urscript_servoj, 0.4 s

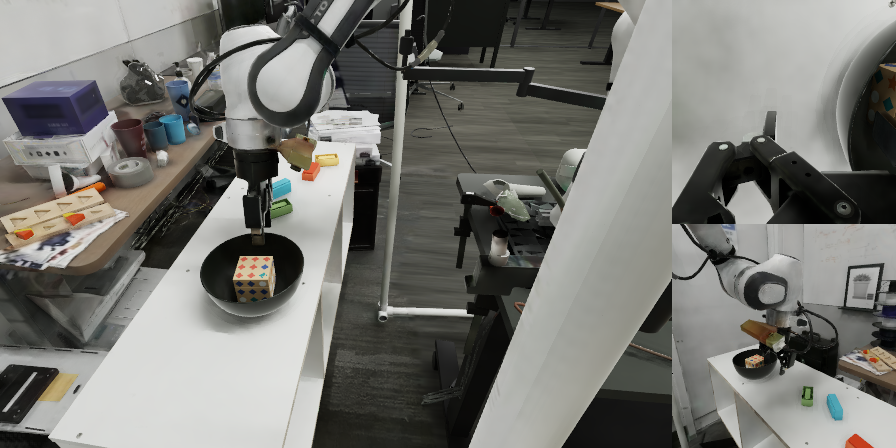R joints -1 38 9 -106 11 143 -11, 630 123 56, -3 21 -98, -14 97 22, 74. Camera 417 652 497, 11 -79 -60, -99 -14 0
servoj([-0.0090, 0.6658, 0.1523, -1.8468, 0.1869, 2.5036, -0.1862])
rq_move(42)

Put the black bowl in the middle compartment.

servoj([-0.0230, 0.6753, 0.1724, -1.8540, 0.2086, 2.5197, -0.2004])
